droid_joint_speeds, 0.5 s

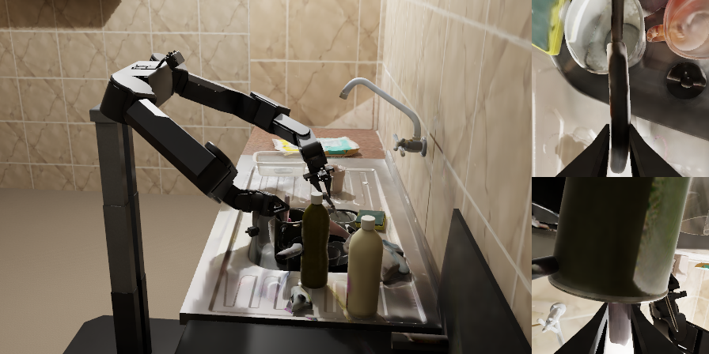R joints -66 38 120 -110 100 51 22, 443 -104 80, 82 47 -32, -53 83 -15, 20. L joints 64 -22 -80 62 41 -29 -53, 575 100 40, 34 -12 -93, -92 -23 -30, 18. Camera 536 -1773 789, -8 94 -34, 100 9 0

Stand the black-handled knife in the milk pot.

[0.05, 0.06, -0.06, -0.08, 0.13, 0.05, -0.08, 0.62, 0.08, -0.12, -0.11, 0.39, -0.33, 0.07, -0.11, 1.00]
